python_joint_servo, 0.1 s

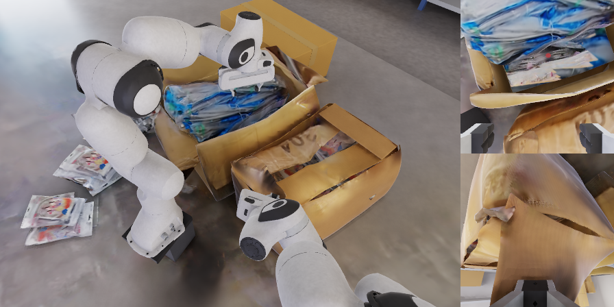R joints -9 -40 87 -153 -65 162 0, 197 36 406, 85 16 -50, -19 98 1, 0. L joints -1 -13 -7 -133 -2 120 -12, 465 310 541, 0 0 -100, 77 -64 0, 76. Camera -297 -109 1257, 52 34 -78, 54 -84 0
right.servo_j([-0.165, -0.691, 1.510, -2.664, -1.142, 2.823, -0.003])
right.gripper.move(0.000)
left.servo_j([-0.022, -0.232, -0.114, -2.319, -0.037, 2.086, -0.208])
left.gripper.move(0.076)

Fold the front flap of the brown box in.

right.servo_j([-0.372, -0.614, 1.514, -2.647, -1.228, 2.980, -0.070])
left.gripper.move(0.078)
